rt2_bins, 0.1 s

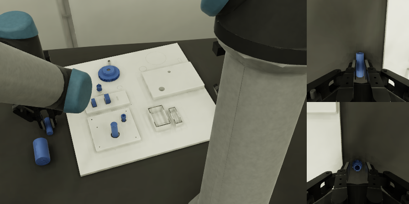R 457 -311 34, 0 0 -100, 15 -99 0, 31. L 491 165 25, 0 0 -100, 15 -99 0, 14. Camera -126 4 716, 67 -12 -73, -17 -98 0

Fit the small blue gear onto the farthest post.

0 128 128 128 128 128 128 171 128 128 128 128 128 128 255
